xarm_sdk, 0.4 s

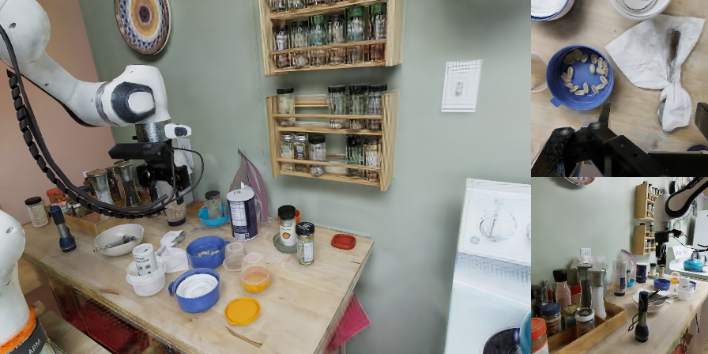R 421 58 179, -3 -1 -100, -22 97 0, 75. Camera -72 -607 516, 77 53 -35, 54 -84 -8
arm.set_servo_cartesian([420.6, 57.6, 178.8, -179.8, -1.7, -167.1])
arm.set_gripper_position(757)

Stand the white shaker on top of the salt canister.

arm.set_servo_cartesian([357.2, 38.2, 183.0, -179.7, -1.2, -164.8])
arm.set_gripper_position(760)
